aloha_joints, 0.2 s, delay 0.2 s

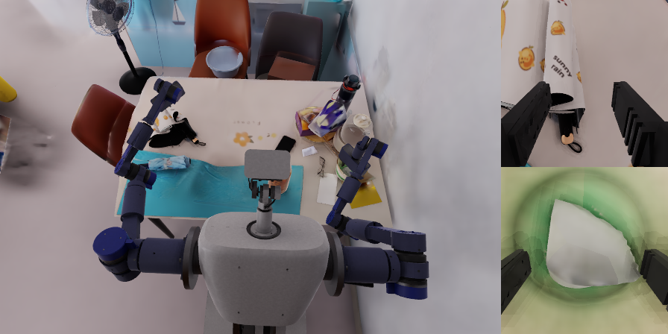R joints -28 97 116 -96 -20 107 24, 538 -444 44, 5 -8 -99, -81 -59 1, 67. L joints -24 77 -43 -51 -34 85 -66, 771 448 242, 47 10 -88, 62 -74 24, 36. Camera -138 28 1286, 48 2 -88, 4 -100 0
[-0.421, 1.337, -0.752, -0.890, -0.600, 1.480, -1.156, 0.44, -0.481, 1.699, 2.026, -1.668, -0.349, 1.869, 0.422, 0.81]

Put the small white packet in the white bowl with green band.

[-0.421, 1.337, -0.752, -0.890, -0.600, 1.480, -1.156, 0.43, -0.391, 1.703, 1.992, -1.727, -0.404, 1.999, 0.406, 0.81]
